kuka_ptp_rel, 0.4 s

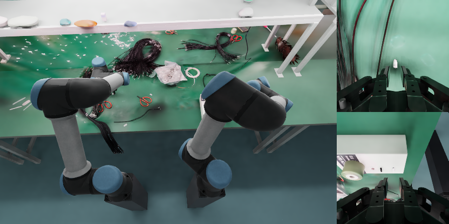R joints -227 -78 114 -91 -60 35, 434 -344 129, 3 71 -70, -100 4 0, 22. L joints -181 -55 95 -129 -90 -8, 648 367 31, 0 1 -100, 11 -99 -1, 21. Camera -182 -23 1049, 53 -1 -85, -4 -100 -1

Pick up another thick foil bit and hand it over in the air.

L: PTP_REL {A1 0.00, A2 0.40, A3 0.04, A4 -0.45, A5 0.00, A6 0.03}
L: GRIP(21.1)
